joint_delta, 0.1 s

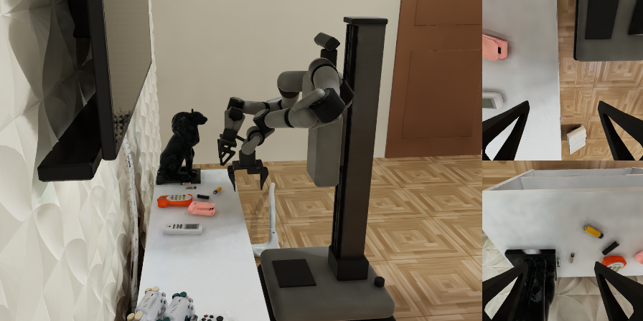R joints 5 55 -1 -143 -49 -56 -89, 363 -161 113, 30 2 -95, 1 100 2, 89. L joints -53 72 -76 -141 -6 57 -57, 296 173 126, -3 -1 -100, -100 1 3, 89. Camera 497 1795 823, -10 -93 -34, -99 11 0

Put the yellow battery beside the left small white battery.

R464475419494443506501499 L500500500500500500500499
